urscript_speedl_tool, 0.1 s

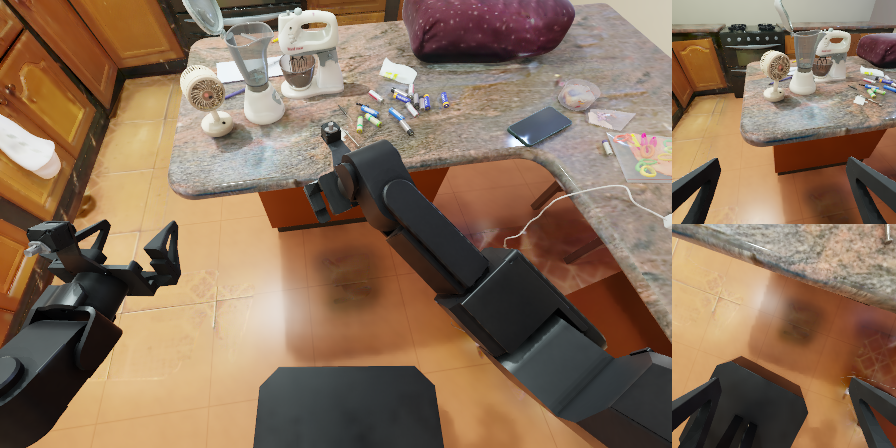R 9 461 322, -20 91 37, 88 1 47, 99. L -290 376 208, 3 21 98, 100 0 -3, 99. Base. Camera 553, -1 87 49, 100 1 0

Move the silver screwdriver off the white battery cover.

speedl(in_tool([0.000, 0.000, 0.000, 0.00, 0.00, 0.00]), a=5) # right
rq_move(3) # right
speedl(in_tool([0.000, 0.000, 0.000, 0.00, 0.00, 0.00]), a=5) # left
rq_move(3) # left
set_base([0.046, -0.015, 0.01])
